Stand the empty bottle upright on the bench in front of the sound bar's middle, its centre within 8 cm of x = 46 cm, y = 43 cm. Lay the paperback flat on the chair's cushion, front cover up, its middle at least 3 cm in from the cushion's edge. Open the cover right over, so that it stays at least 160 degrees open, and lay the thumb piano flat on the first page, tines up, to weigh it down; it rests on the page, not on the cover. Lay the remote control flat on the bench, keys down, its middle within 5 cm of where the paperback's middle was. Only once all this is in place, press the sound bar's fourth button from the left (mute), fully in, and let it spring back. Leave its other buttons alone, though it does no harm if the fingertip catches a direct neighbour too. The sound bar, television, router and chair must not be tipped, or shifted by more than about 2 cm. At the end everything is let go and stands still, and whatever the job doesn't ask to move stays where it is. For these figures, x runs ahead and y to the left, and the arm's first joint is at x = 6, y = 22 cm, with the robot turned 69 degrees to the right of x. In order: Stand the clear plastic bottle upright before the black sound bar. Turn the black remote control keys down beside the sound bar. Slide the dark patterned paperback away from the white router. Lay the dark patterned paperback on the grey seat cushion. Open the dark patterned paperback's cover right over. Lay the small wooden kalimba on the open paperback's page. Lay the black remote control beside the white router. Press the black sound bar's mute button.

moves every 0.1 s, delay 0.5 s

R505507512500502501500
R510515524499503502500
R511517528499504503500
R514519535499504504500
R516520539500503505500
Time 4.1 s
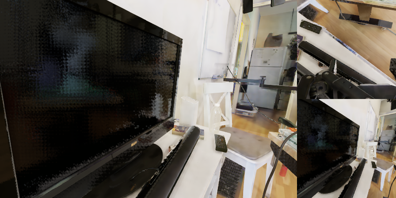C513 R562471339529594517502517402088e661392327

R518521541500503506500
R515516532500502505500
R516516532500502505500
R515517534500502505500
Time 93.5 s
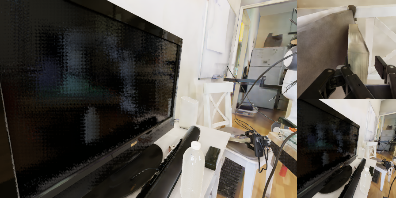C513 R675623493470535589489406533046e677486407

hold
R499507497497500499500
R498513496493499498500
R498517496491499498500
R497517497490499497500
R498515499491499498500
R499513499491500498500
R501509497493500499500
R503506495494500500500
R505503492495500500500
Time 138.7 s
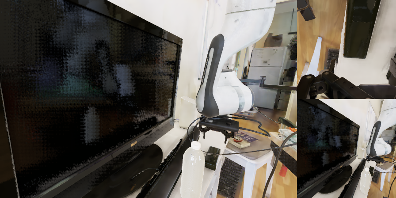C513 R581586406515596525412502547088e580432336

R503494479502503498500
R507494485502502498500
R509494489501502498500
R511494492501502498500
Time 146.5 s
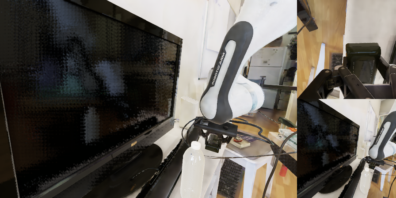C513 R575583394516595526415500552052e581431317

R500502503
R499502502
R499502502
R499502502
R499502502
R504498515500494499490
R508494528499489498490
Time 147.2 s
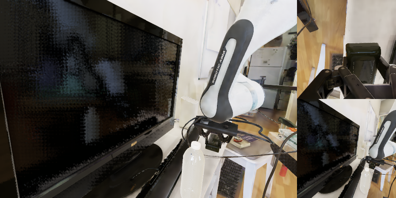C513 R575583394516595525415500552052e581431318

R510493532499488498490
R511489539498486499490
R510486541498483499490
R509483542497481500490
R509482542497479500490
R508482541497476501490
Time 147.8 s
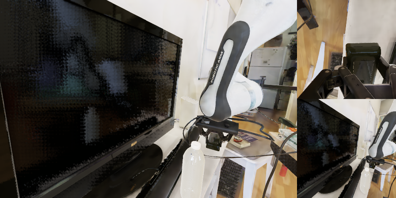C513 R577582399517595525412503547052e581430322

R504485531498480501490
R502487528498478502490e523482544
R501489526498476501490
R500492525499473501490
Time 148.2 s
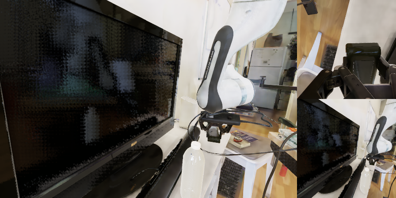C513 R583579414516595525405508529052e582428336

R501493525499472502490e536485555
R501494525499471502490e542486557
R501493526500471502490
R501491527500471502490
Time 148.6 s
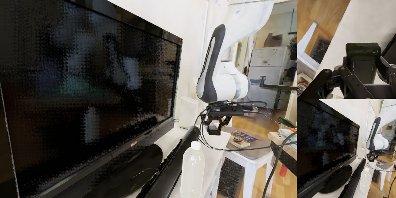C513 R586578423512596524401510510052e587425349

R501491526500471501490
R501491526500470501490
R501492525501470501490
R500493524501470501490
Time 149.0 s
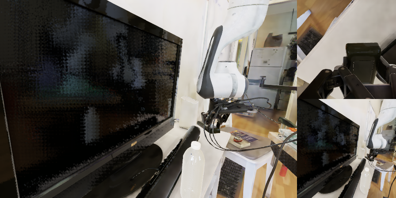C513 R588579430505597523402509482052e595423365

R501494524501470501490
R501494525501471500490
R500495524500471500490
R499497523499471501490
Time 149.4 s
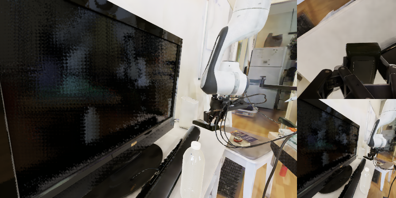C513 R590579438497598520413507451052e608421379

R498498522498470501490
R496503523498470502490
R495509524499470502490
R485522520500475505490
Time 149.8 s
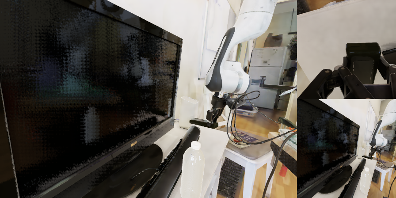C513 R593578445493598519428508431052e617421385

R477535516500480508490
R471543512500483510490
R474536510501488508490
R476533511502492507490
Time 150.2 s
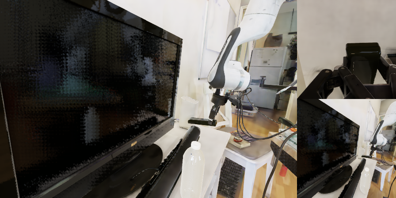C513 R594578452487598514451506413052e625423391

R478528511503494506490
R477524510504494506490
R479519509504495505490
R483516509504497504490
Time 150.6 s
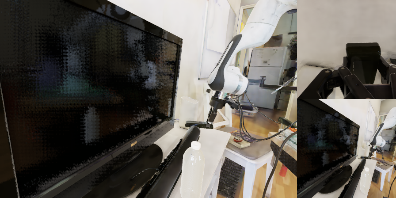C513 R590588454478597508468501405052e633431399

R486514508503498503490
R487512507503498502490
R488511507503498502490
R488509506503499502490
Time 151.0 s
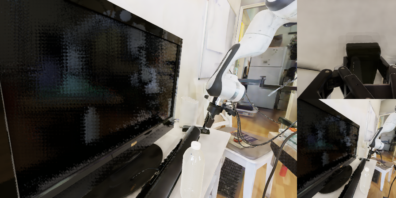C513 R587595455474596508472500404052e636439404

R488509506503499502490
R488508505503499502490
R489506505503499502490
R489505505503499501490
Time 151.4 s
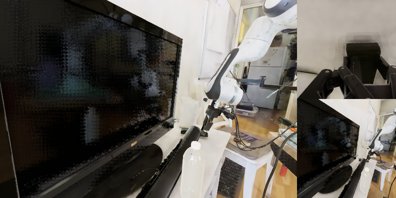C513 R586599456473596507472499404052e636443406

R490504505503499501520
R490504504503499501520
R490504504503499501520
R490504503503499501513
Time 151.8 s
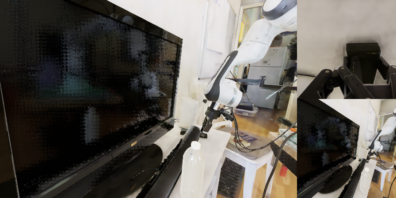C513 R586600456472596507472499404052e636445407

R492504502503499501500
R494503501
R497501501
hold
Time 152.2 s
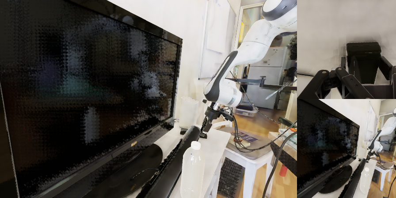C513 R585600457472596508472500404068e636445407

R500498501
R501498500
R501498499
R501498499
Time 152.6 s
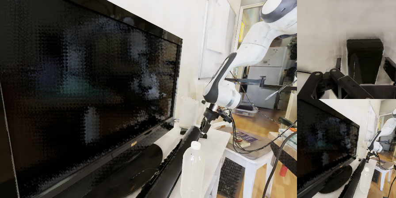C513 R583602457471595510473502404072e636447408

R501498499
R501498499
R501498499
R501498499
R501498499
R501499499
R501499499
R501499499
R501499499
R501499498
R501499498
R501499498
R501499498
R504482497
R507465496
R513446492
R519432488
R509433472496501499500
R498439457494503497500
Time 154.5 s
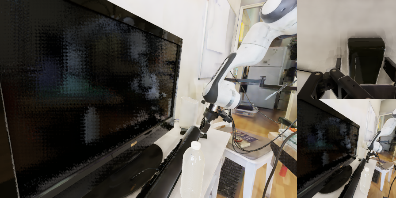C513 R583600458471595511473502404072e636444407

R483457450493505495500
R473471448494506495500
R469483451494506494500
R480491466495505496500
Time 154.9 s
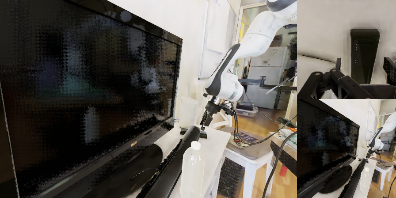C513 R586584456472595512473504404072e636432400

R482494471495505495500
R483494473495506495500
R478493469495507495500
R481494475496506496500
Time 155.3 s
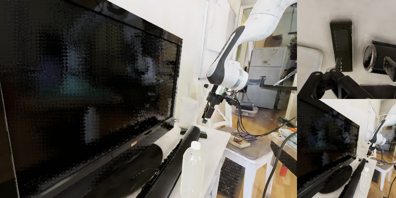C513 R578574442476597510469502405072e629421391

R479493472496506496500
R479493471495506495500
R476493467494507495500
R481494475495505496500
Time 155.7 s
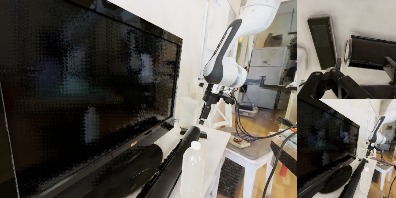C513 R573573435481598508466501406072e621417384

R479494473496505496500e479494472
R480495471496506495500
R476496467495506494500
R481497474496505496500
